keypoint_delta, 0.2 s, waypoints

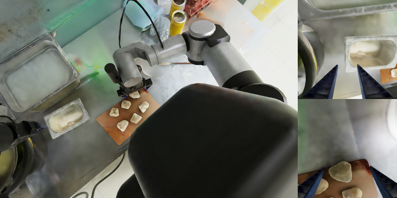R -65 771 201, 0 100 0, 93 0 36, 103. L -439 634 10, 3 97 22, 85 -14 50, 45. Camera 784, 0 98 21, 100 0 0

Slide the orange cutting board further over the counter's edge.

R496500490495500498503500502 L499500500497501498505500502
